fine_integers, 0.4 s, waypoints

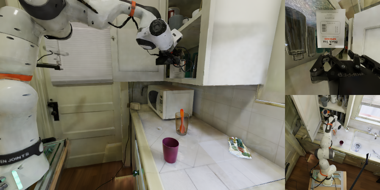R 792 62 510, 78 59 -20, -60 80 2, 69. Camera 260 -535 384, 44 88 -18, 90 -44 -1
79214,6234,51003,-5631,17116,4807,6922

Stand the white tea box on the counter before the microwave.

79098,7566,50661,-5585,17106,4556,1408
